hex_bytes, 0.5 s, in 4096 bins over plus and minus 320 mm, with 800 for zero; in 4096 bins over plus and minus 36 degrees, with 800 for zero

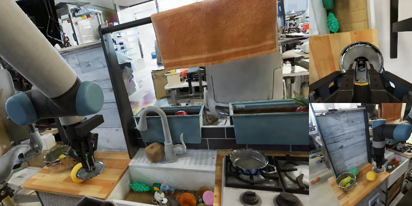R -292 338 548, 0 100 0, -44 -1 -90, 15. Camera 428, -6 30 95, 98 19 0

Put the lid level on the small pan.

7FF8047FD800800800FFF
